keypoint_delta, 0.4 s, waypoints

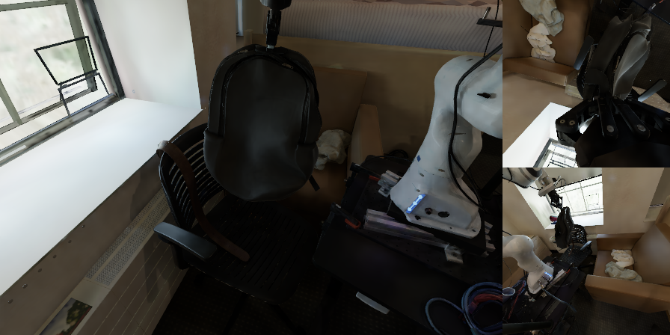R 54 182 732, -6 98 18, -9 18 -98, 8. Camera 588, 0 64 77, 100 -1 0

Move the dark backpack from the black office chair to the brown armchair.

R563407555510503492505500507
